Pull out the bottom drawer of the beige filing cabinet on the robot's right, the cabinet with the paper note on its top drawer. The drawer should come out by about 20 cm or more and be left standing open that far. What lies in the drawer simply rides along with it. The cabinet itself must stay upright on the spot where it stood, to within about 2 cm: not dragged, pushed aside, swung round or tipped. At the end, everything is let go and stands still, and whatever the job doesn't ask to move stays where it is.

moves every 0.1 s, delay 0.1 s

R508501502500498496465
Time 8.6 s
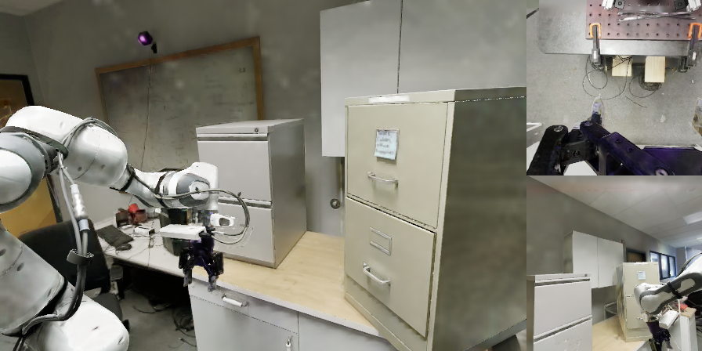C514 R451626419492594467414511551087e398520345

R516502504499496492465
R531504507499493486467
R541506510498491481478
R535506509498493484487
R537507509498494484500
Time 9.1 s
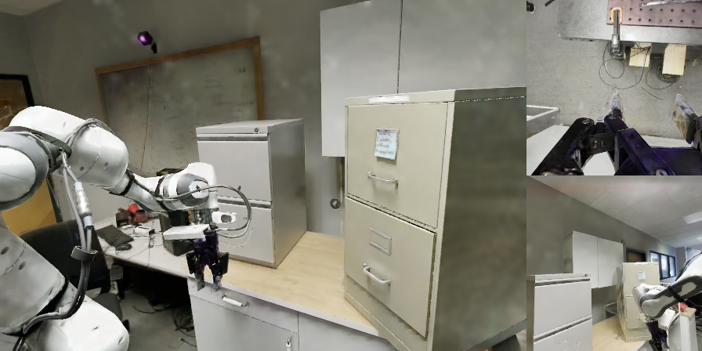C514 R460627421508594466413523543052e399519347

R541507510498494484500
R543507510499494484500
R546507511499494483500
R548508512499493483500
R545507512499494483500
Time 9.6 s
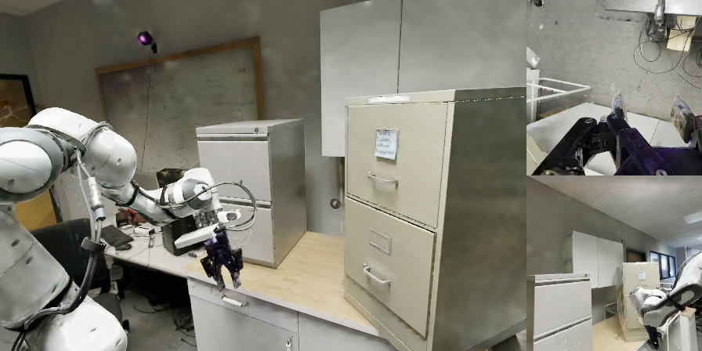C514 R475629425530589467416541535052e401518353

R545508513499494483500
R547507514499493483500
R545507514499493484500
R546507515499493484500
R548506516499493483500
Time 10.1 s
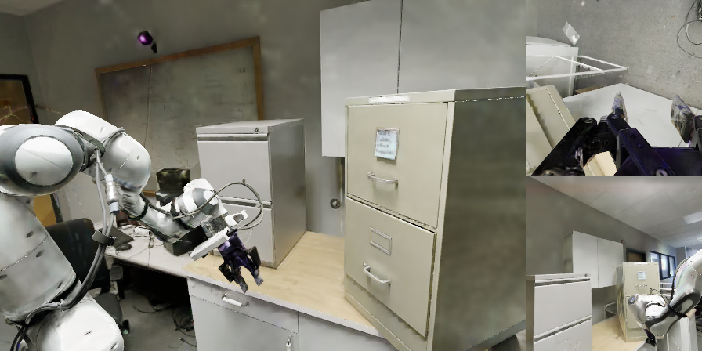C514 R492632428551580469423559526052e406518360

R546506517499494484500
R547507518499493484500
R549507519499493484500
R546507518500493485500
R547508519500493485500
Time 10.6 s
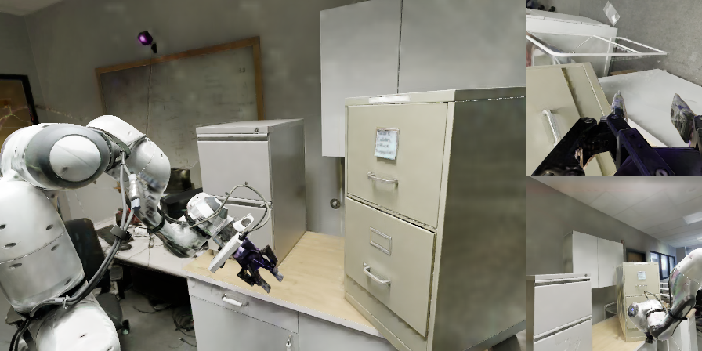C514 R508633432570566473435575517052e413519368

R549508519500493484500
R547507519501493485500
R548508518500493485500
R550508517500493484500
R548506515500493484500
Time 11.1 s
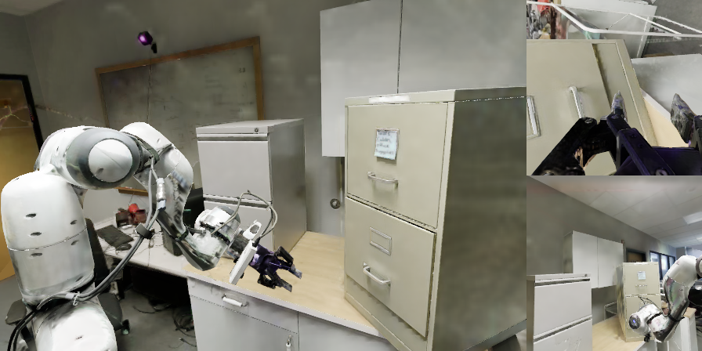C514 R524635438584551481450586510052e423522377

R550507515500493484500
R552507515500493483500
R549506514500494484500
R551506514500494484500
R552506514500493483500
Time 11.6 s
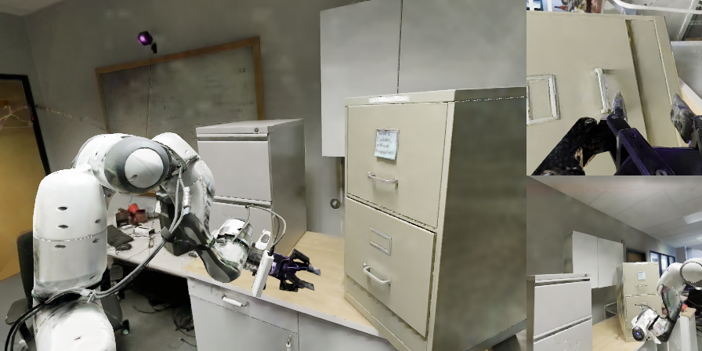C514 R540637442594532489468595505052e434527385

R550506514500493484500
R545506512500493484500
R540505510500494486500
R534504509500494487500
R528503507500495489500
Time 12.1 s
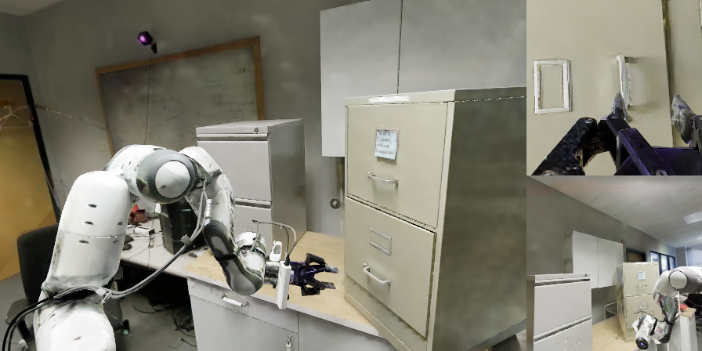C514 R555639445599514497486599501052e443534392

R521501506500496492500
R518500505500497493500
R516499504501497494500
R516499503501498494500
R515500502501498495500
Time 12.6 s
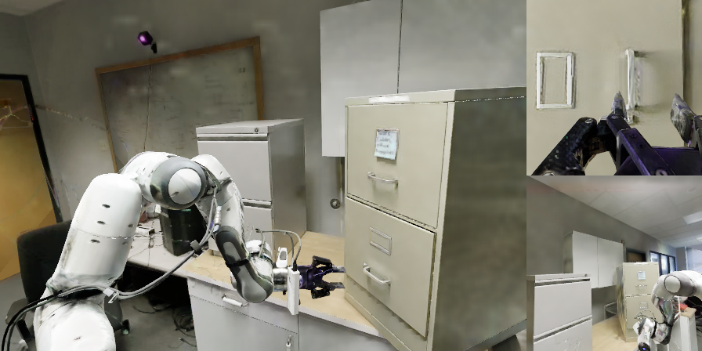C514 R560639447600506501494600500052e447538395

R515500502501498495500
R515500502501497495500
R512500502501498496500
R509500501501499497500
R507500501
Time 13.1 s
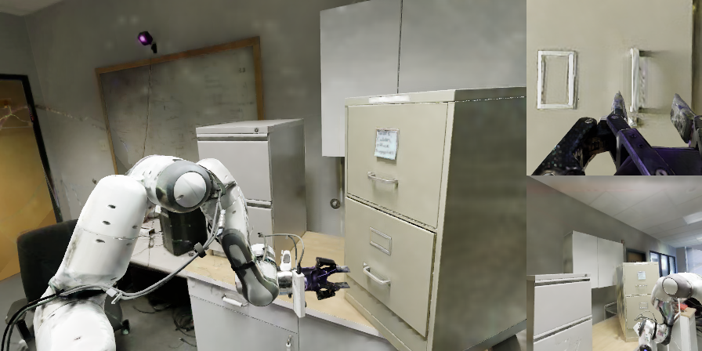C514 R563639447600502503498600500052e449540396

R505499501
R505499501
R504499501
R504499501
R503500500
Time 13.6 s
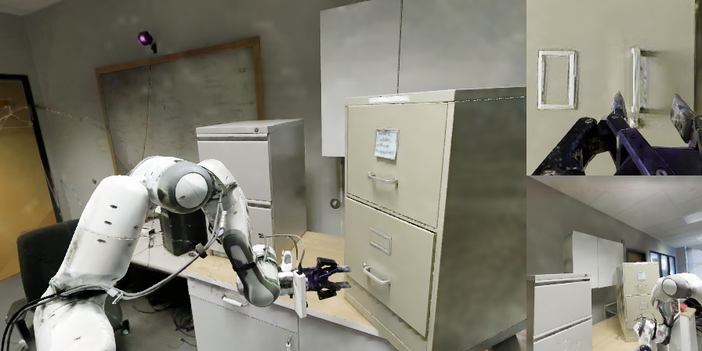C514 R564639447600500503500600500052e449541397

hold
hold
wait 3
R510500499
R521500498
R531500497
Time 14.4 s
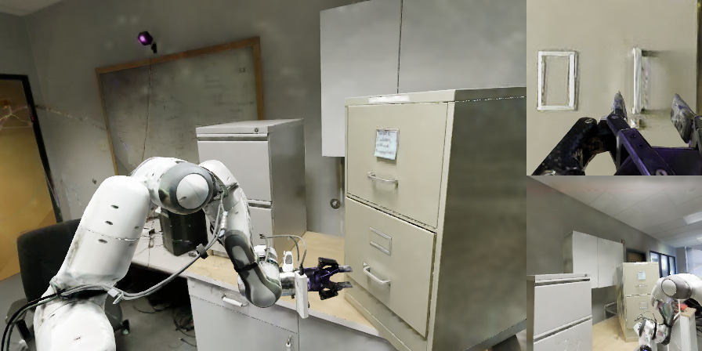C514 R566638447600499503501600501052e451542397

R536503497499500502500
R534505498
R526506500
R521506502
R517505504
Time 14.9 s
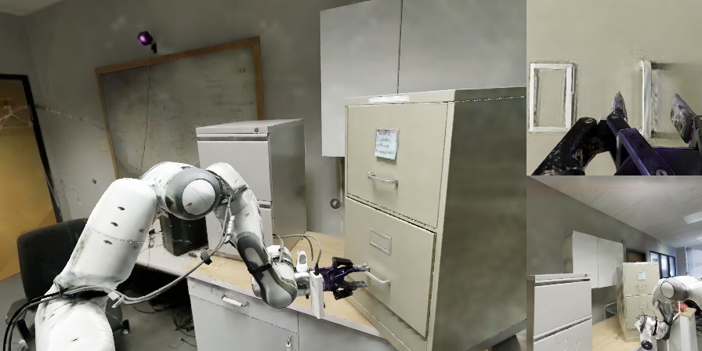C514 R577638445600499503501600501052e454545397

R515505504
R514504503
R512504502498499502500
R512504502498499502500
R511504501498499503500
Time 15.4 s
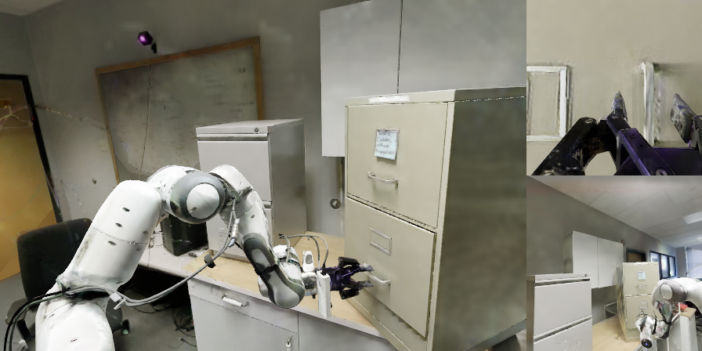C514 R582638446600498503502600501052e457547397

R512504502498500503500
R509504502498500503500
R506503502498500502500
R503504502498500502500
R502504502498500502500
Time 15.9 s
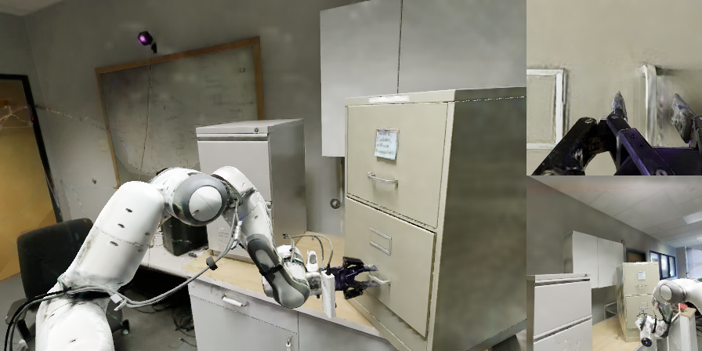C514 R584638446600498503502600502052e458548397

R501503501498500503500
R501503501498500502500
R501502501
hold
hold
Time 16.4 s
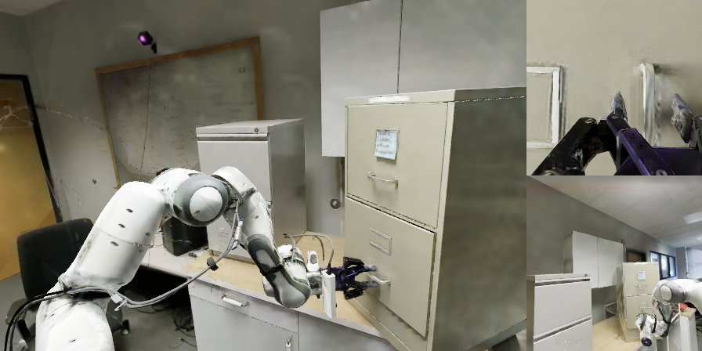C514 R584639446600500504500600500052e458548397

hold
hold
hold
R500500499500500501460
R500500499500500501460
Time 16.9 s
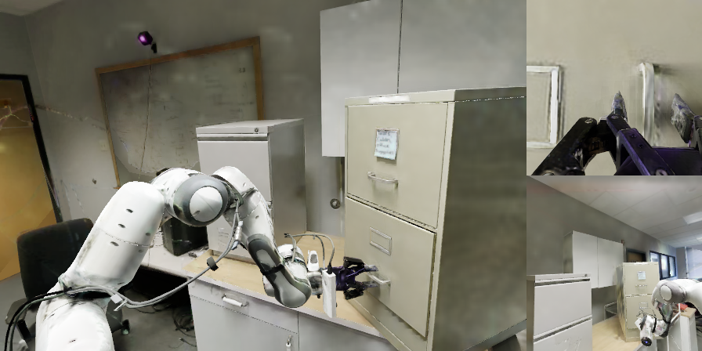C514 R585639447600500504500600500050e458548397

R500500499500500500460
R499499499500500500460
R499499500500500500470
R499499500500500500479
R499500500500500500489
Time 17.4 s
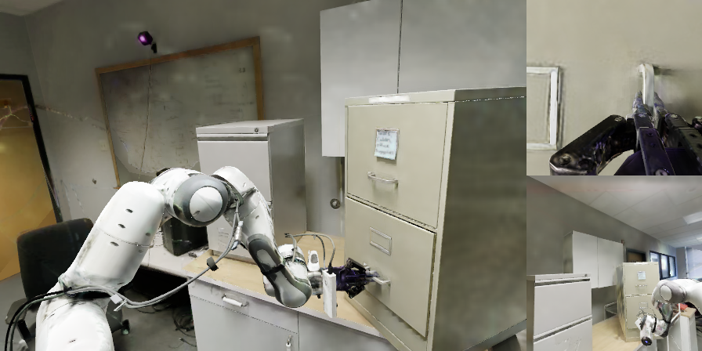C514 R585639446600500504500600500011e458548397

R499500500500500500490
R499500500500500500490
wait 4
R492500497
R485500495
R472500490
R458500485
R445500480
R435499476
R433499475
R430499474
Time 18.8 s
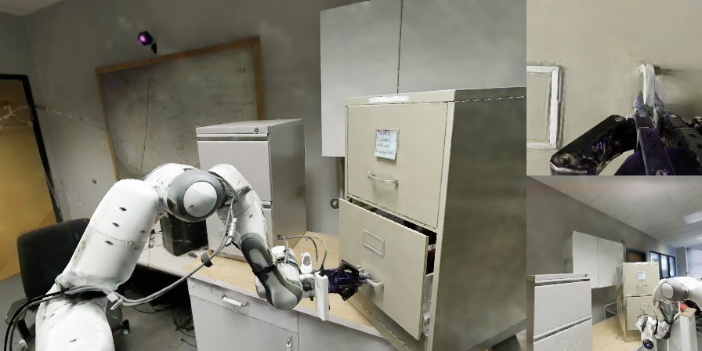C514 R576639443600500504500600499011e454544396

R429499474
R433499476
R432499476
R432499476
R435498477
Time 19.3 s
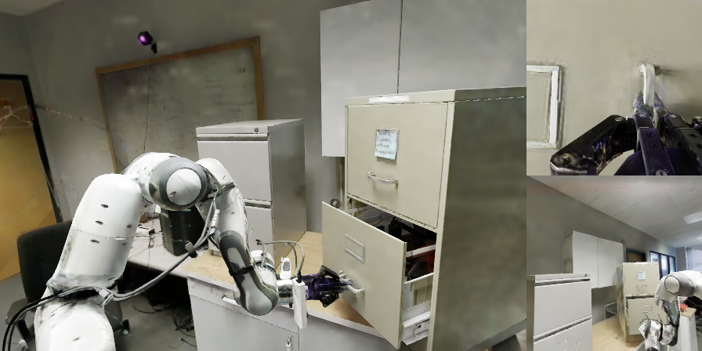C514 R559639436600500503500600498011e447537393

R434498477
R432498476
R435498477
R438498479
R444498481
